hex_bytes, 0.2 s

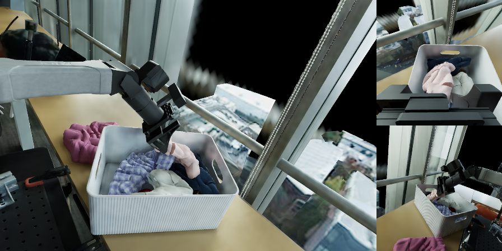R 3 365 511, 69 70 21, 26 2 -96, 58. Camera 537, 12 48 87, 97 -23 0

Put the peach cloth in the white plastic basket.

7407F68EF7F27C67E2B65
